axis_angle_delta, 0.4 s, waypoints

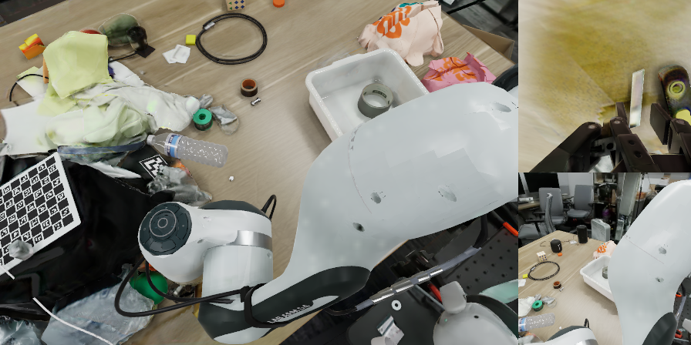R 425 520 24, -1 -1 -100, -30 95 -1, 28. Camera 245 499 794, 38 -25 -89, -55 -84 0

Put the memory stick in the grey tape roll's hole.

position: -0.1 0.0 -1.3; rotation: 0.78 -0.43 0.45 1.1; gripper: 2.8
